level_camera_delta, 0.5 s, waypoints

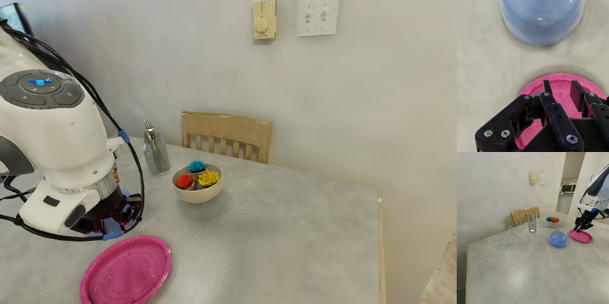R -269 348 360, -20 92 34, 91 5 41, 30. Camera 428, -3 45 89, 100 7 0

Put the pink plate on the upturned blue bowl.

R573511493473491481499
